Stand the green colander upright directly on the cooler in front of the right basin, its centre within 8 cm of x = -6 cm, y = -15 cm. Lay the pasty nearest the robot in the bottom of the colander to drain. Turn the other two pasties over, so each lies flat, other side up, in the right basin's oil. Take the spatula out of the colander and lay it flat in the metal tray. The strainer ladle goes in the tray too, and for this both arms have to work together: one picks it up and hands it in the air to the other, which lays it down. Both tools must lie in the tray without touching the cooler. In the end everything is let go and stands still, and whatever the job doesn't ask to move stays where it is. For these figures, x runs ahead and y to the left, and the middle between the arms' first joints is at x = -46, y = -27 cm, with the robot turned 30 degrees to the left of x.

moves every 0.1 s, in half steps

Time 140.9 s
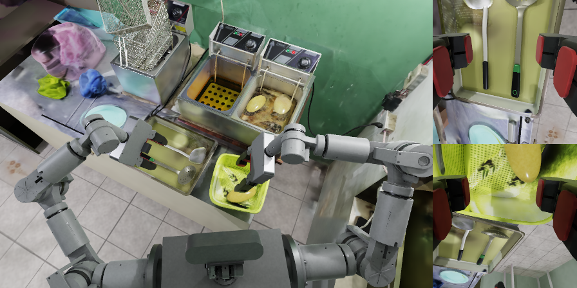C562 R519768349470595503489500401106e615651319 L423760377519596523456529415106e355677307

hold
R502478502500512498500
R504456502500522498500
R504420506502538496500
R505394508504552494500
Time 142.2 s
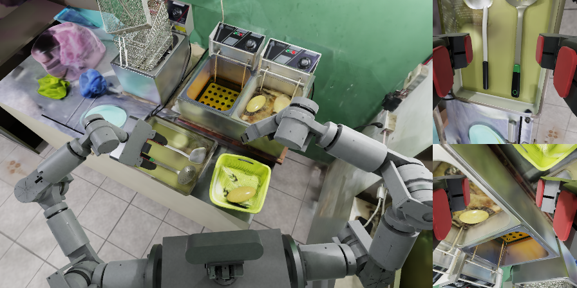C562 R537719381493592539406506467106e599629296 L423760377519596523456529415106e355677307

R567484618509536509500
R565490614509534509500
R554494594508530506500
R545496579508524505500
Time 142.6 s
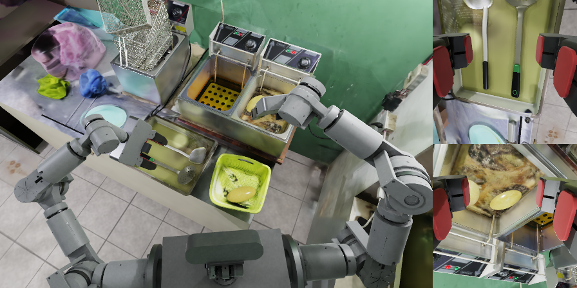C562 R549716403497589546400502490106e598633302 L423760377519596523456529415106e355677307

R534498558506518504500
R525498542504512504500
R513498521502506502500
R502500506
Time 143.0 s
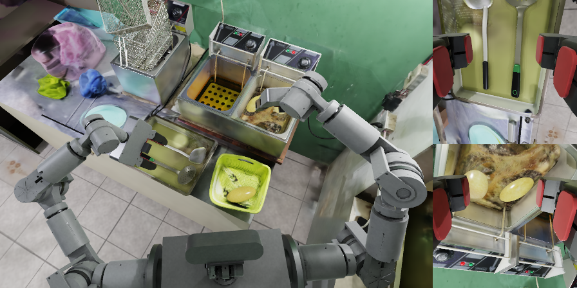C562 R554716410499588548400500498106e597634304 L423760377519596523456529415106e355677307

hold
hold
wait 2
R503510522504500496500
R503520542511498491500
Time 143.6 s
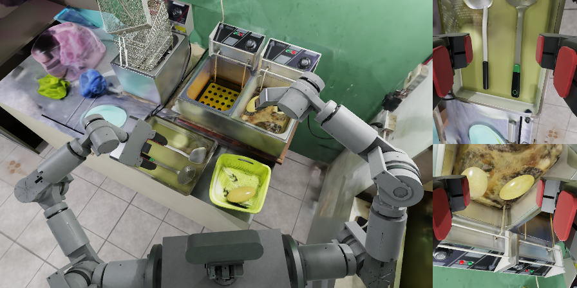C562 R554717413500586550400502498106e596635305 L423760377519596523456529415106e355677307

R506534570519496485500
R506542589523496483500
R508546599523496479500
R506546601525496480500
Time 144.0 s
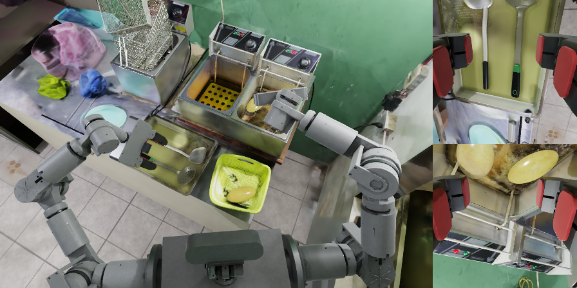C562 R555725432510576564401515497106e591639310 L423760377519596523456529415106e355677307

R504550598523496479500
R506550595521496479500
R504554568517498485500
R499562540511498491500e489550539
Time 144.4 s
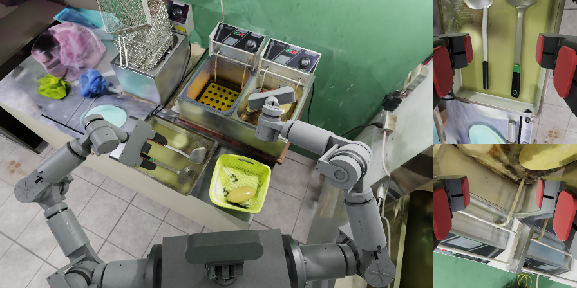C562 R557736448518565574404528498106e583648317 L423760377519596523456529415106e355677307

R499552516504498494500e506540532
R498538504
R507520484
R508504468
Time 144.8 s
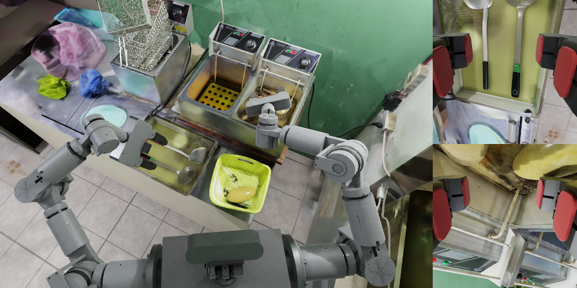C562 R556743448518564575404529498106e585651320 L423760377519596523456529415106e355677307

R511500461e528484494
R513500459e534486494
R515498459
R515500457
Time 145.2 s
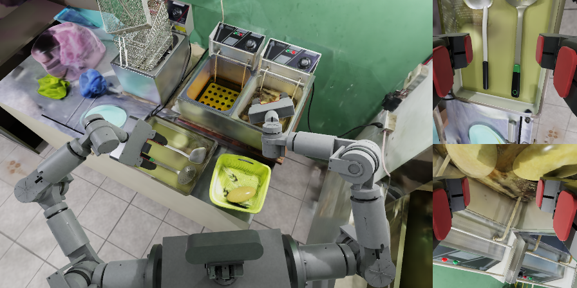C562 R559743439518564575404529498106e590647317 L423760377519596523456529415106e355677307

R513500457
R513498457
R512498463e523488491
R510498471e520494495
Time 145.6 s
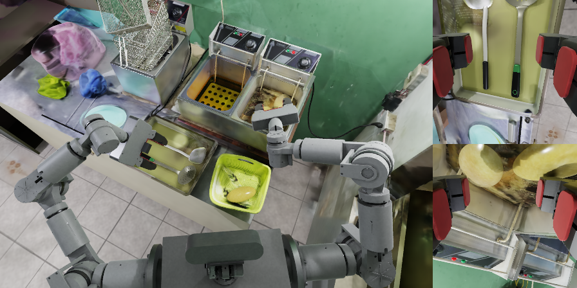C562 R561743431518564575404529498106e594643314 L423760377519596523456529415106e355677307

R505482486
R500464500
R476470494495518516500
R455484485490534533500
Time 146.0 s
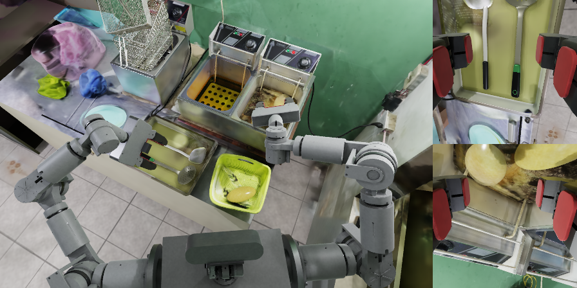C562 R559737429519567572403522506106e593643314 L423760377519596523456529415106e355677307

R447506477488538535500
R449518479488538533500
R461518481490528523500e465534522
R473514486493520516500e479530519
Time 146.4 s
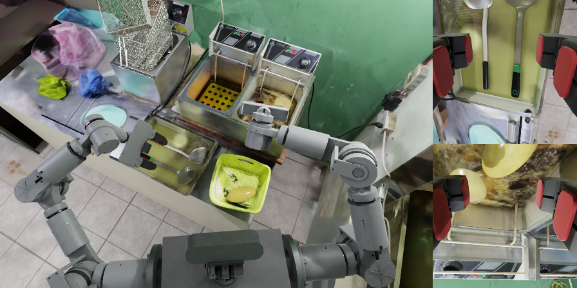C562 R549739426519576562404502528106e584648317 L423760377519596523456529415106e355677307

R486504495497510508500
R498502498
hold
hold
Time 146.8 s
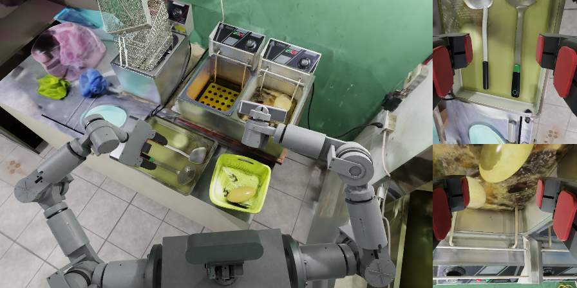C562 R548740425520577561405500530106e583649318 L423760377519596523456529415106e355677307

hold
R502500502496488496500
R502500502493476492500
R506498504487460487500
R508500505483448483500
